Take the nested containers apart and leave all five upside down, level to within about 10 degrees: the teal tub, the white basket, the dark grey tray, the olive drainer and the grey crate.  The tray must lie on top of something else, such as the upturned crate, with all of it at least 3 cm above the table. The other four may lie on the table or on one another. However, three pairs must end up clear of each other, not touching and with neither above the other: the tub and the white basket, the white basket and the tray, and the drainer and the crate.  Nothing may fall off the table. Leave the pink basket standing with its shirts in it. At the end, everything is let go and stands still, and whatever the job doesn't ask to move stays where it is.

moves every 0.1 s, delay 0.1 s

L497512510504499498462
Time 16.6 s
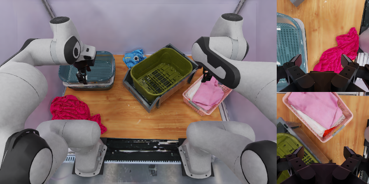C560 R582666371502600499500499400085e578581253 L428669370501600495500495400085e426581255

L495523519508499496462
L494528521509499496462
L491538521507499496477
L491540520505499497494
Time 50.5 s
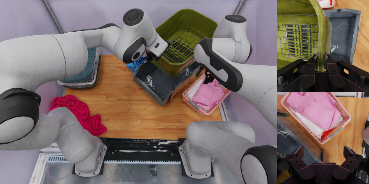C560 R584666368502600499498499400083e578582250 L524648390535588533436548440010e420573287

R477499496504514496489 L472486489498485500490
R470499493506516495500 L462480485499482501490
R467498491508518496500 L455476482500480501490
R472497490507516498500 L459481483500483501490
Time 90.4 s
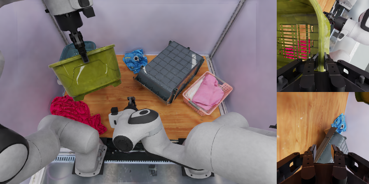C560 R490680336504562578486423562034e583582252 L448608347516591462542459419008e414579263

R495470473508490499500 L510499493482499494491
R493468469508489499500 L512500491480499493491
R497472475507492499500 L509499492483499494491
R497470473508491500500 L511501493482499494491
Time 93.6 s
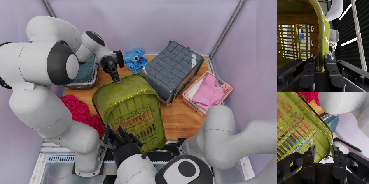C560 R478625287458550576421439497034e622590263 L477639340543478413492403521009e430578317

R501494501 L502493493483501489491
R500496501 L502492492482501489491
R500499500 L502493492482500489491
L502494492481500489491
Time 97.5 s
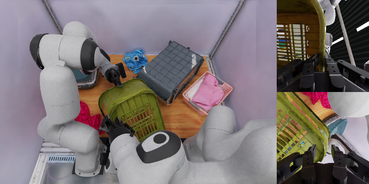C560 R471643303462557573418443502034e611584264 L476659348544458420481409537011e438593342

R491506511 L491504497503503500490
R491505510 L491504496503503500490
R491505510 L491504496502503501490
R490506511 L493504497502503501490
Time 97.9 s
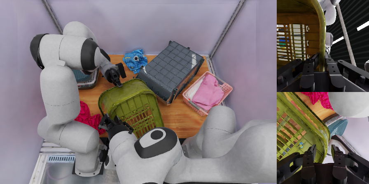C560 R470645304462557573418443502034e610583264 L475659348543459420481409537011e438593342

R490507512 L496502498
R491506511 L498501499
R492505509
R493503507
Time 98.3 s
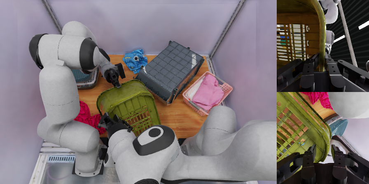C560 R469646306462557573418443502034e608582264 L474660348541460418482408536011e437593342

R494501505
R494500505
R494500505
R495500505
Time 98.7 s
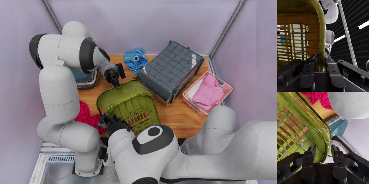C560 R468647307461557572418443502034e607582264 L474660348541460418482408536011e437593342

R496501504
R497501502
R498500500
R499498499
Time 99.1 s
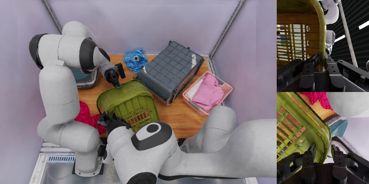C560 R468648308461558572418442503034e606582264 L474660348541460418482408536011e437593342

R499497499
R499497499
R499498499
hold
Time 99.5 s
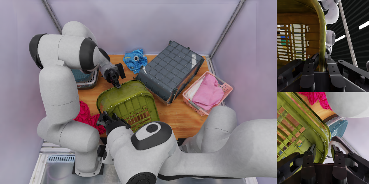C560 R467647308461558571419442503034e606582264 L474660348541460418482408536011e437593342

hold
hold
hold
R501500500500500499466
R501500500500500499466
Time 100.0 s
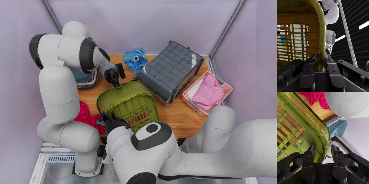C560 R467647308461558571419442502032e606582264 L474660348541460418483408536011e437593342

R501500500500500499469
R501500500500500499485
R501500500500501500493
R501500500500501500493
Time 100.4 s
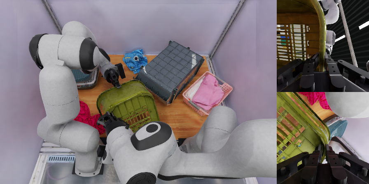C560 R467647308461558571418442502007e606582264 L474660348541460418483408536011e437593342

R501500500500501500493
hold
hold
hold
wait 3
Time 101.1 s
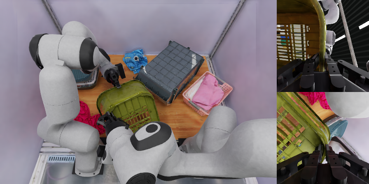C560 R467647308461558572418443502007e606581264 L474660348541460418483408536011e437593342

hold
hold
L500499500500499500532
L500499500500499500532
L500499500500499500532
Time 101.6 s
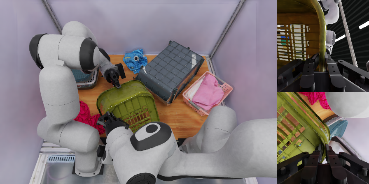C560 R467647308462558572418443502007e606581264 L474660348541460418482408536019e437593342

L500501500500499500523
R499501498 L501503501501499500510
R499501498 L501504501
R499501498 L501504501
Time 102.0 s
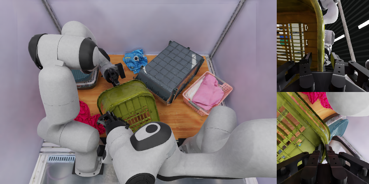C560 R467647308462558572418443503007e606581264 L473659347541460418482408536042e437592342

R499501498 L501504501
R499501498 L501504501
R499501498 L501504501
R499501498 L501504501
R499501498 L501503501
L495508513
L488513525
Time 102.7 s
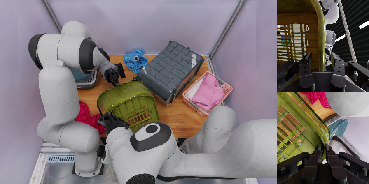C560 R467647308462558572418443503007e606581264 L474660347541461418482408535042e437593342

L486515530
L481519540500502501500
L477522545500504502500
L477521543499505502500
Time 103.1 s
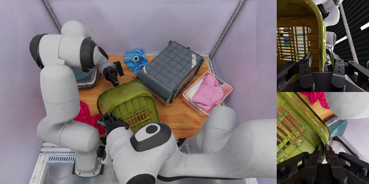C560 R467647308462558572418443502007e606581264 L471662353544463418482407532042e436595345

L477518544503510506500
L477515543508514510500
L478511541512517514500
L480506540514518516500
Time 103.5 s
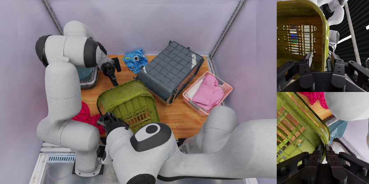C560 R467647308461558572418442502007e606581264 L465668364540474412491404525042e435601351

L474502532517516518500
L469501525518513520500
L462500516520508520500
L457495509522504520500
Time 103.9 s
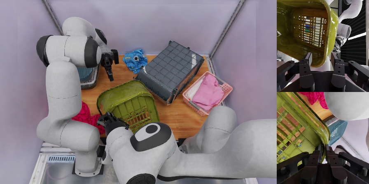C560 R467647308461558572418442502007e606581264 L457669372531496405508401507042e435599349

L454490503523502520500
L453487499524501520500
L454486495524501520500
L455487492524500519500
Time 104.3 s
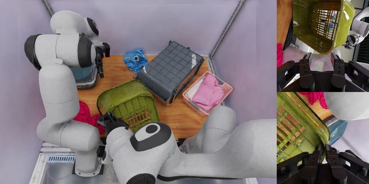C560 R467647308461558572418442502007e606581264 L443668375528524407525405483042e432591341

L456488491524500519500
L456490491523500519500
L456490491523500519500
L456491492523500519500
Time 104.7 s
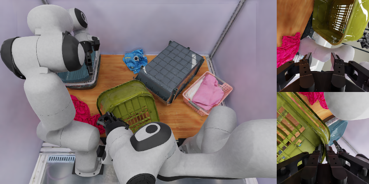C560 R467647308461558572418442502007e606581264 L429665375522550416540417461042e427582327

L456491492524499519500
L456491492524499519500
L470492492517499514500
L472493492515499513500
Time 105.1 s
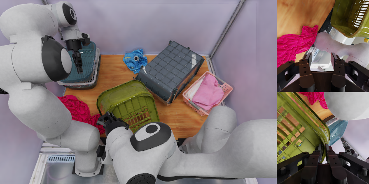C560 R467647308461558572418442502007e606581264 L415662375513571430551435444042e423576312

L474495493514498513500
L472497496514498513500
L480497495510498510500
L482496495509498509500
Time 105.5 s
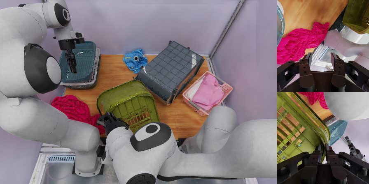C560 R467647308461558572418442503007e606581264 L409661374507579439556446437042e421574303

L483496495508498508500
L482496496508498509500
L483496496508498508500
L485496496507498507500
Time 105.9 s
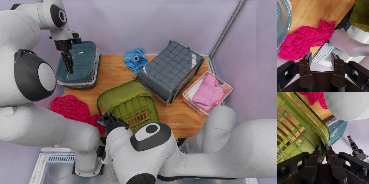C560 R467647308461558572418442503007e606581264 L405661374503584445559454433042e420574297

L486496496507498507500
L486496496506498507500
L486496496506498507500
L489496496505497506500
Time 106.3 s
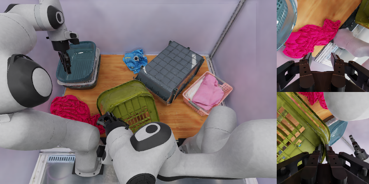C560 R467647308461558572418442503007e606581264 L402660374499587450560461430042e419573293

L492497496503497505500
L494497496502498505500
L495497497502498505500
L495498498501498505500
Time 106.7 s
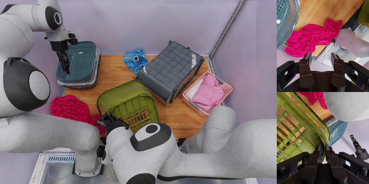C560 R467647308461558572418442503007e606581264 L401660374499588452560462430042e418573291

L496497498501498504500
L497497498501498503500
L498498498
L499499498
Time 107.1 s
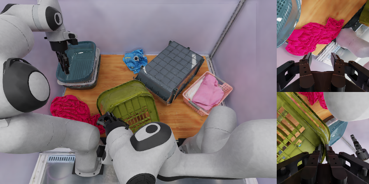C560 R467647308461558572418442503007e606581264 L400660373497588452563465431042e418573290

hold
hold
hold
hold
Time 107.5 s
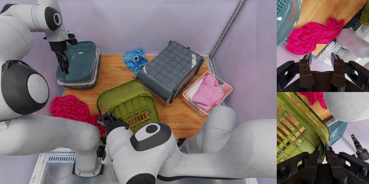C560 R467647308461558572418442503007e606581264 L400659373497588453563465431042e418573289

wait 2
R494505513496499497493
R488509526492499495493
R486510527491498495493
R479515533489498493493
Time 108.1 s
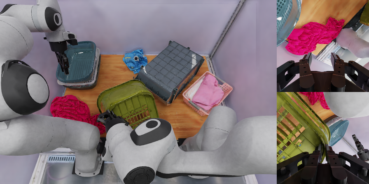C560 R467647311462561570418443505007e605581265 L400659373497588453563465431042e418573289

R474519534488498492493
R474519528490498492493
R471522531489498491493
R469525533488498491493
